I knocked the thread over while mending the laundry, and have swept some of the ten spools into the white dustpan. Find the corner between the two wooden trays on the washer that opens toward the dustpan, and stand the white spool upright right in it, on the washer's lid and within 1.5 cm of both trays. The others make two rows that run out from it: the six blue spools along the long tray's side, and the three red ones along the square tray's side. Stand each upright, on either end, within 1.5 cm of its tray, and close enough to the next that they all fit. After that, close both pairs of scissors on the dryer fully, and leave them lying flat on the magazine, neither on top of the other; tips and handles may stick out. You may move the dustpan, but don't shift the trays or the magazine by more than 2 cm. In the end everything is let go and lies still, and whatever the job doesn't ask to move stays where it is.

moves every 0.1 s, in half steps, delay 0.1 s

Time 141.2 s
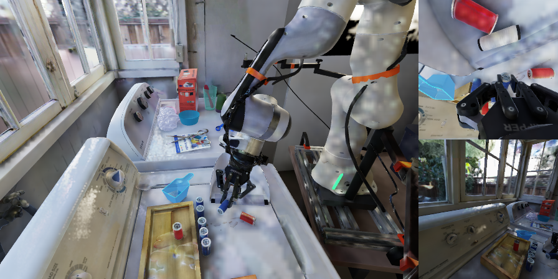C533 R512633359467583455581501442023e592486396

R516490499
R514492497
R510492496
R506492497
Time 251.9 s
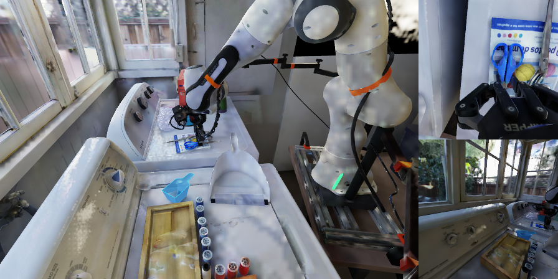C533 R489638452502600501471500596028e566501400

R483508503
R483508503
R486508503
R491506503
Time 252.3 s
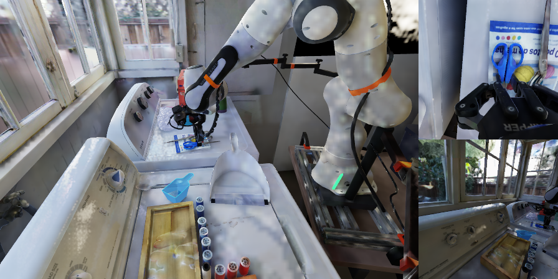C533 R487638452501600500472500596028e566502400

R496504501
hold
hold
hold
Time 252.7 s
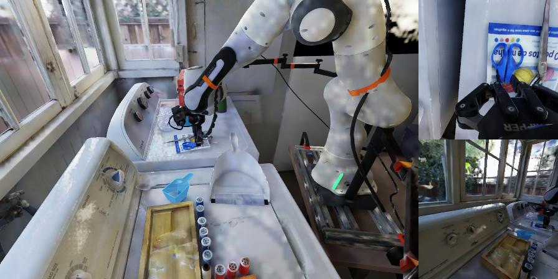C533 R487639452500600500472500596028e565502400

hold
hold
R501498499500500500514
R501498499500500500510
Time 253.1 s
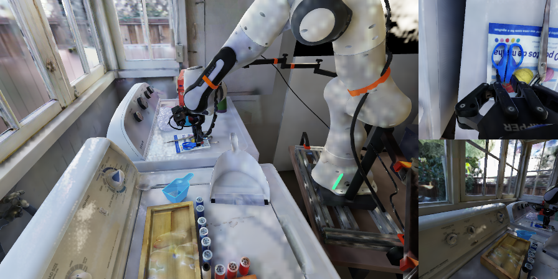C533 R486639452500600500471500596028e565502400

R501498499500500500510
hold
hold
hold
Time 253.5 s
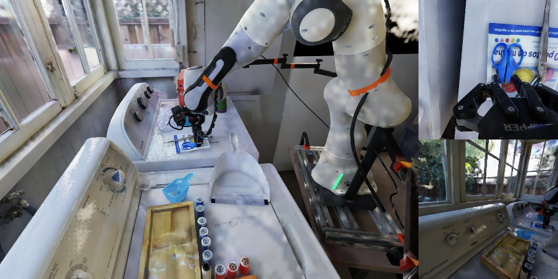C533 R486639452500600500471500596038e565502400

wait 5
R501488499
R501478499
R501456499
R503438500
R514410500500500497540
R525388497499502496540
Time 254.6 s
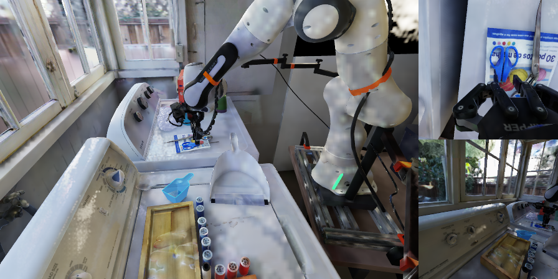C533 R485634453498600501470498595038e568500400

R533376496496504496540
R535374493496504496539
R540388492496504496531
R538402490496504496522
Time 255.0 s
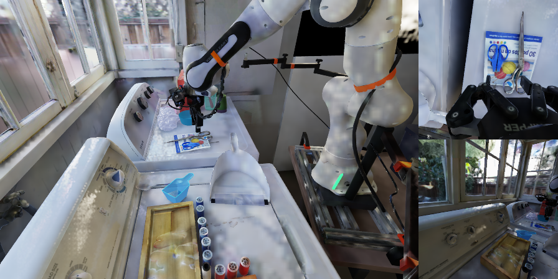C533 R485617454498600501469498595071e577493402

R534438489497504494513
R528468489497504494500
R526490492499504493500
R523502495501504493500
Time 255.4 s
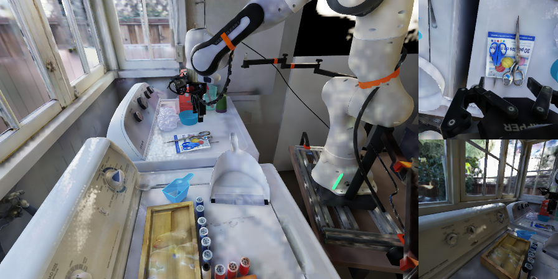C533 R487607454497600500469499595088e585489405

R518502496501504493500
R517500497501504493500
R514498497500504494500
R508496500
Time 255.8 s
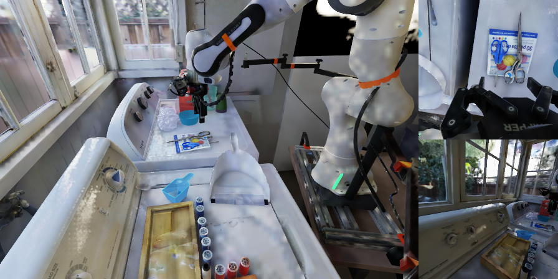C533 R489607453499600500470500595088e585489405

R506496500
R500496500
hold
hold
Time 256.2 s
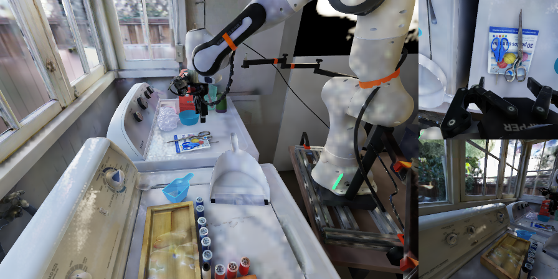C533 R490607453500600500471500596088e586489405

hold
hold
hold
hold
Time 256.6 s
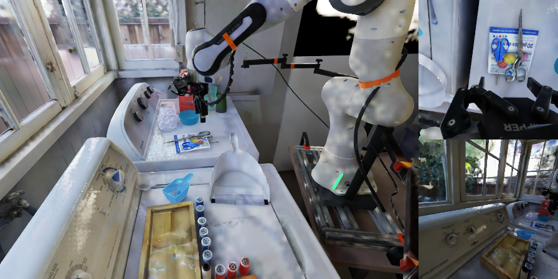C533 R490607453500600500471500596088e586488405

hold
hold
hold
hold
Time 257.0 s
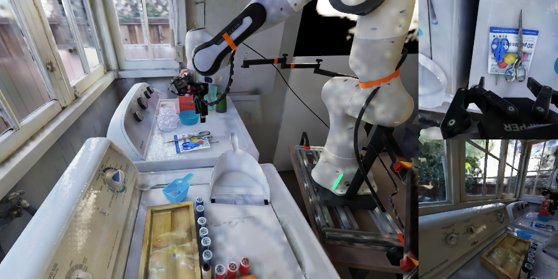C533 R490607453500600500471500596088e586488405

hold
hold
hold
hold
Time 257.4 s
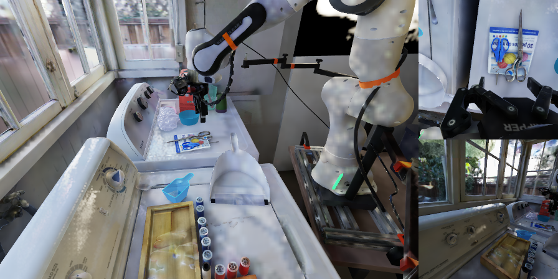C533 R490607453500600500471500596088e586488405

done
